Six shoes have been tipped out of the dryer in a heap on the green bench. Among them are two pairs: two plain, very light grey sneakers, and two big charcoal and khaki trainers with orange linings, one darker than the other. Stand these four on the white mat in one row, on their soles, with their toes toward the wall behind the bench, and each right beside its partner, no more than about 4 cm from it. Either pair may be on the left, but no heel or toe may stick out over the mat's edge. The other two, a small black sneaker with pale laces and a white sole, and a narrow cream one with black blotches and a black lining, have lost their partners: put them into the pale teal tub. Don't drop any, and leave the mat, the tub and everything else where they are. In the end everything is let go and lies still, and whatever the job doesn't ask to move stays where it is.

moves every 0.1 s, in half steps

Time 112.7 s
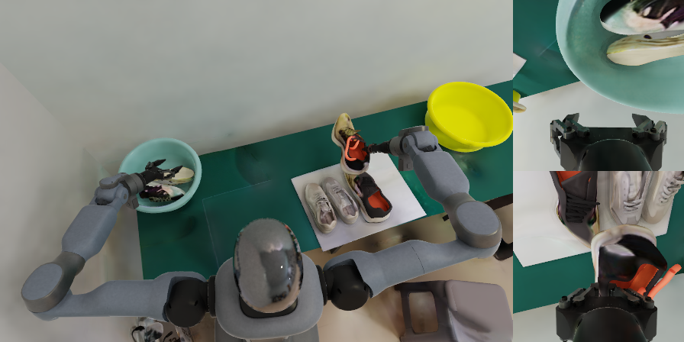C562 R611781422471584546405477481014e634689302 L410777405551550570414523545093e364707267

R528494504502498499490e485468514
R527494503e480458517
R531494501501498497490
R532496500
R530498499502498499490
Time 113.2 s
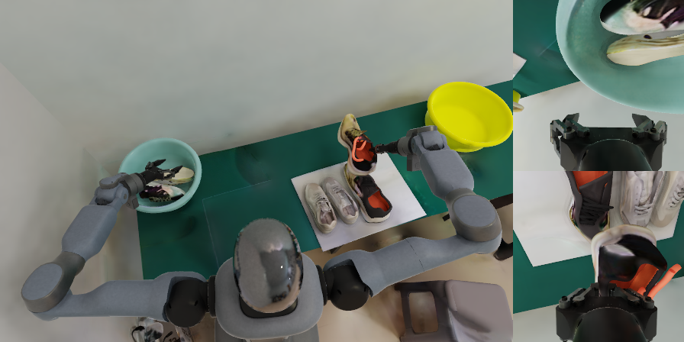C562 R619781421471584545405478479014e632684304 L410777405551550570414523545093e364707267

R530498499e479468519
R530498499502498499490e475460524
R534496498
R523496500
R521500497500498500490
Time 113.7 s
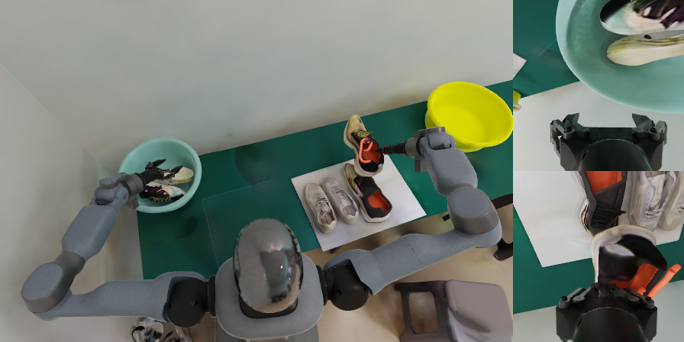C562 R625781420471584545405479477014e629680306 L410777405551550570414523545093e364707267

R522504494e487484513
R530506492501498497490e487482513
R531506489
R526502489
R525500492
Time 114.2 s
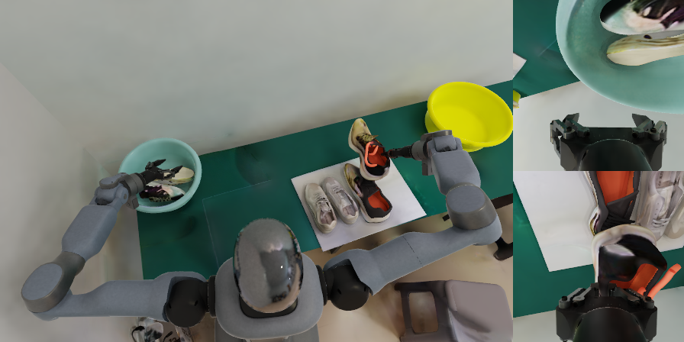C562 R632783417471585544405480476014e628678307 L410777405551550570414523545093e364707267

R525502492502498499490e496494505
R519500496e491490508
R519502493
R519504489502500499490
R522508487501498497490
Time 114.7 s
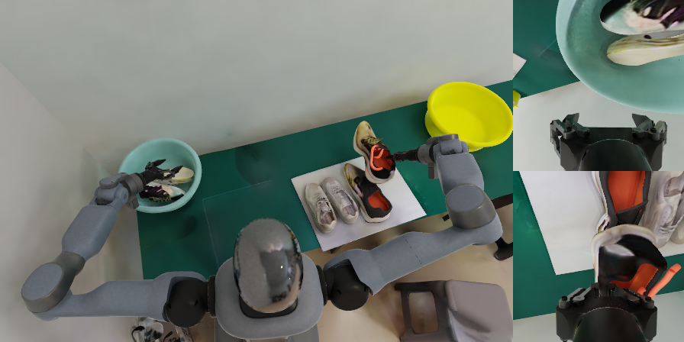C562 R637785414472585544405481475014e628678307 L410777405551550570414523545093e364707267

R520508486
R521506488
R524508486
R522506487502500499490
R519504489
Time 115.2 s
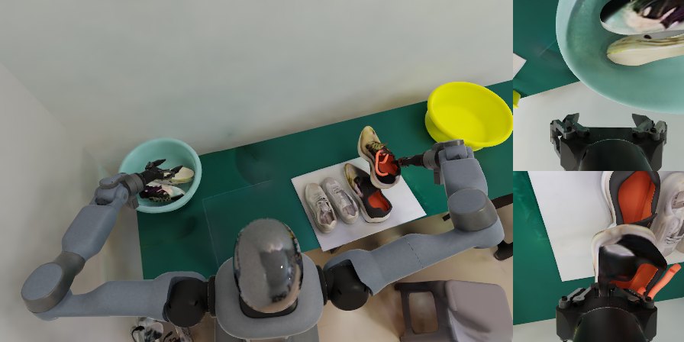C562 R643788409472586543405483474014e629680306 L410777405551550570414523545093e364707267

R519504489502498499490
R520506486
R522506487501498497490
R521506488
R521504488
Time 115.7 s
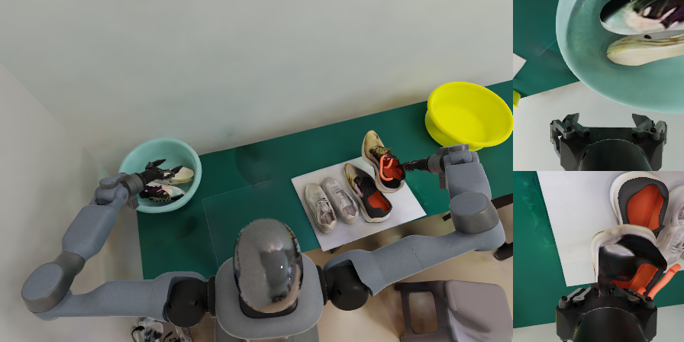C562 R648791405473586543405484472014e630681304 L410777405551550570414523545093e364707267

R523506484
R521508485502500499490
R519506489502498496490
R521506488
R521506488
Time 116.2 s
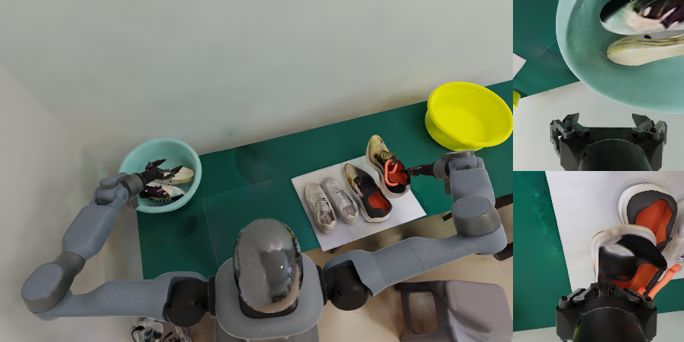C562 R653793401474587543405486471014e632682302 L410777405551550570414523545093e364707267

R522506487
R522506487502498499490
R522506487
R521506488
R519504489501500497490
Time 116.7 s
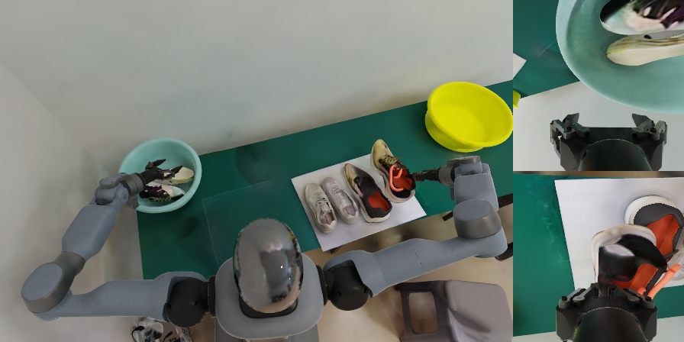C562 R658796397474587543405486471014e633685301 L410777405551550570414523545093e364707267

R517504490
R514502492
R512502493
R513502495
R511502496502498499490
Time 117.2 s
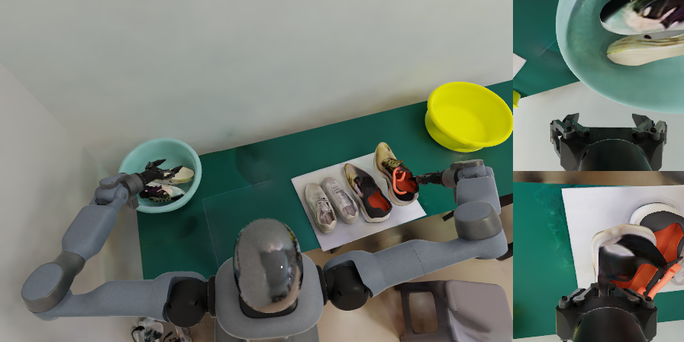C562 R662797394475587543405488470014e633685300 L410777405551550570414523545093e364707267

R510502494
R510502494
R509500495
R508500498
R508500498
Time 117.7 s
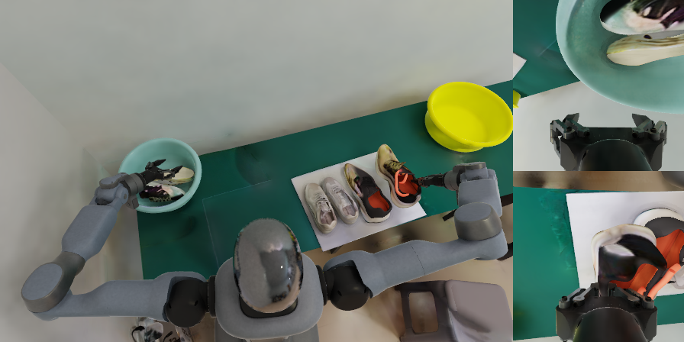C562 R664799392475587543405488470014e634686300 L410777405551550570414523545093e364707267

R508500498
R506500499e497498506
R505502497500498500490e497496506
R509500495
R508498498
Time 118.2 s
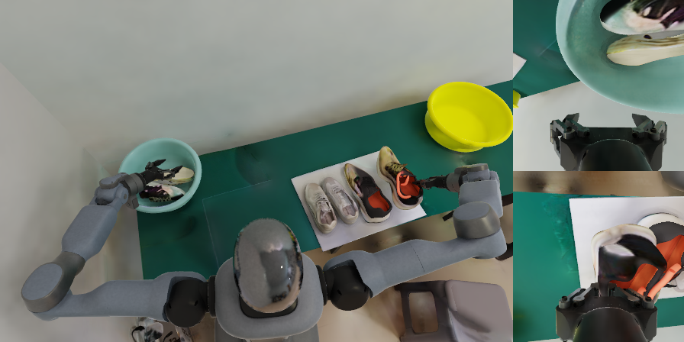C562 R666799391475587542406488469014e634687301 L410777405551550570414523545093e364707267

R507498500
R507502496502500499490
R506500499
hold
R499498503
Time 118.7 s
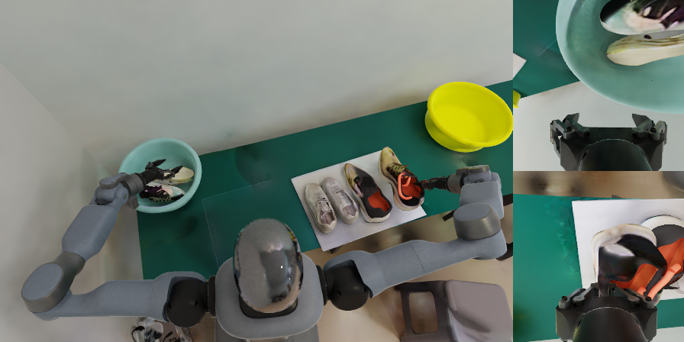C562 R667800390476587543406489469014e634687300 L410777405551550570414523545093e364707267

R499498503
R499496503
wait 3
R498512504e500508504
R491544508500498500490e507530508
R490578506503498501490e514554508
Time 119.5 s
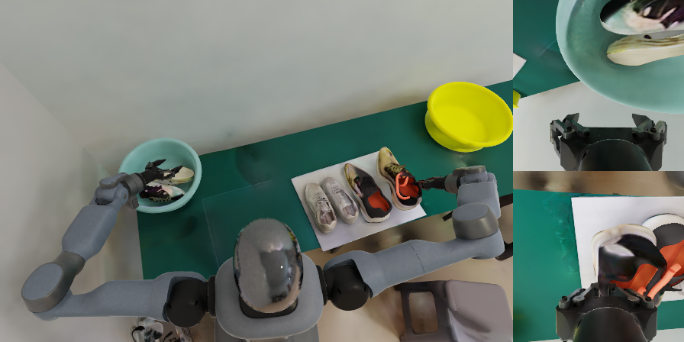C562 R666805392475587543406489468014e635691301 L410777405551550570414523545093e364707267

R495594496e517566501
R509584488503504501490e516562495
R513552490e509540492
R508522493e504518495
R502506499
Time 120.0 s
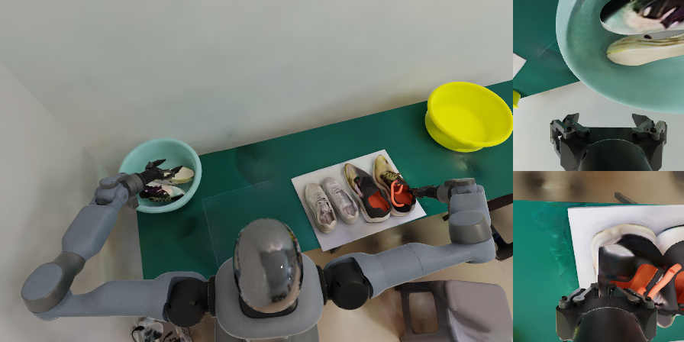C562 R666819390475586545405489469014e638701301 L410777405551550570414523545093e364707267

hold
hold
hold
hold
R500500500500500500524
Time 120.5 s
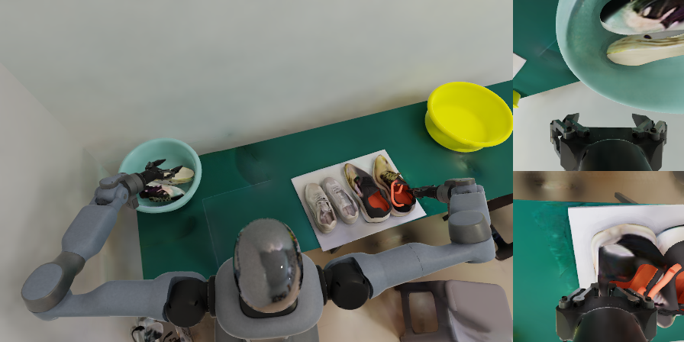C562 R666819390475586545405489469016e638701301 L410777405551550570414523545093e364707267

R500500500500500500524
R500500500500500500520
R501502497500500500506
hold
R501502497
hold
R502492492
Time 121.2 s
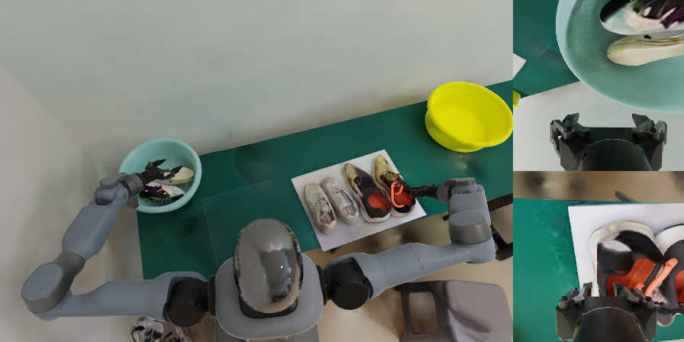C562 R667819390475586546406489469037e638701300 L410777405551550570414523545093e364707267

R506482487
R505480488
R503480489
R504478486
R506472490
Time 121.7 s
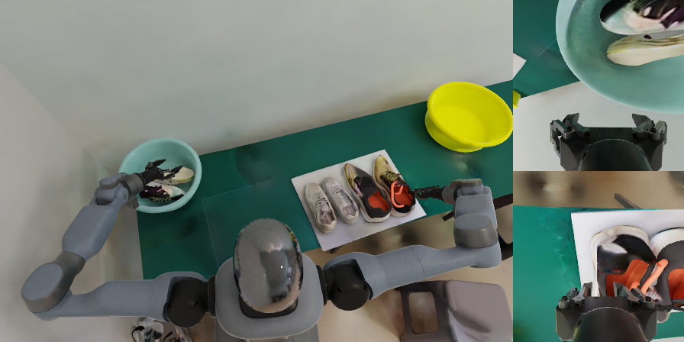C562 R668813387475586545405489469037e638697297 L410777405551550570414523545093e364707267

R507474491
R504474491
R503474489
R504472491
R504472491
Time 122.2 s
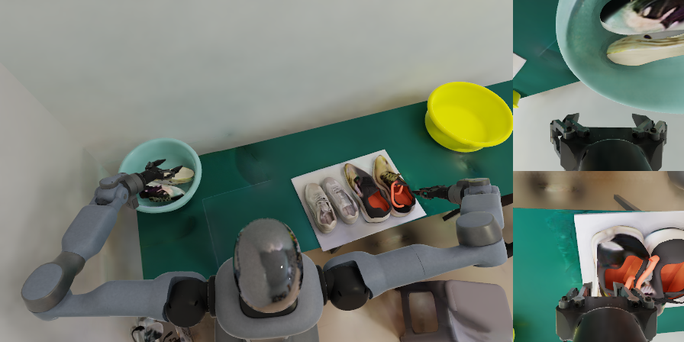C562 R670807384475586545405489469037e636691297 L410777405551550570414523545093e364707267

R503478494
R503476494
R503474494
R504470495
R501470495
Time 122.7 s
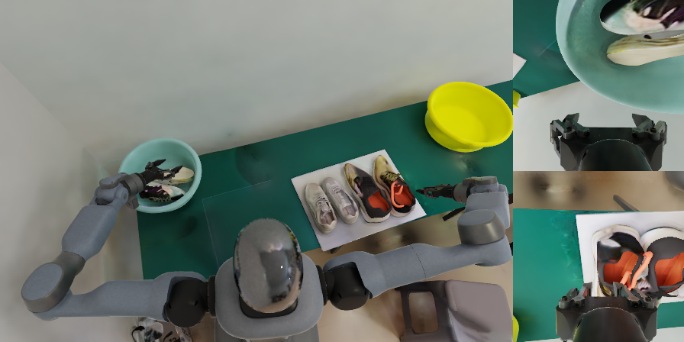C562 R671800383475586545405489469037e635687296 L410777405551550570414523545093e364707267

R501478495
R499488498
hold
hold
hold
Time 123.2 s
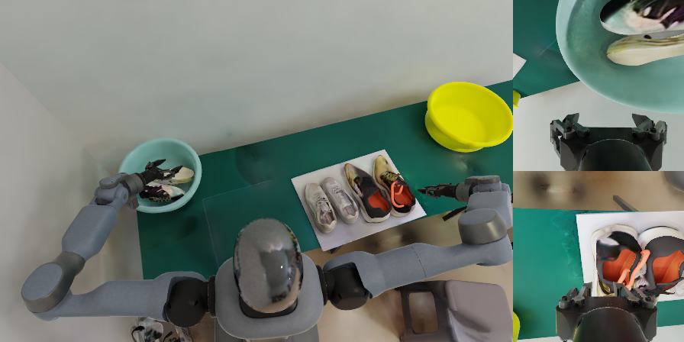C562 R671798382475586545406489469037e634685296 L410777405551550570414523545093e364707267

hold
hold
hold
hold
hold
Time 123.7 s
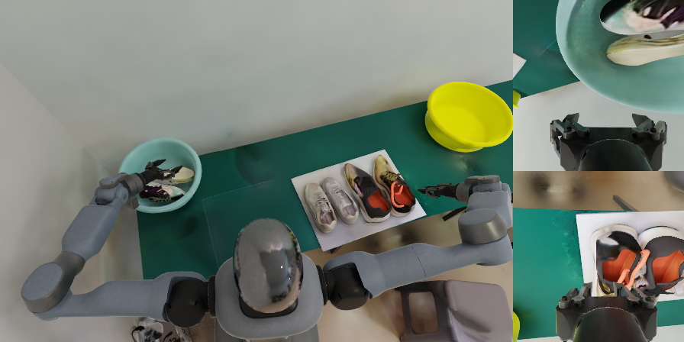C562 R671798382475586545406489469037e634684296 L410777405551550570414523545093e364707267

hold
hold
hold
hold
hold
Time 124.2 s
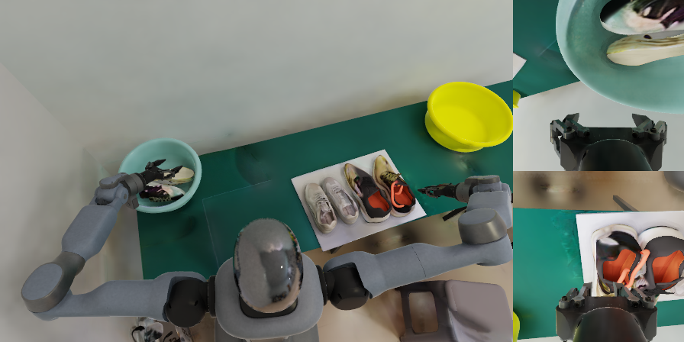C562 R671798382475586545406489469037e634684296 L410777405551550570414523545093e364707267

done
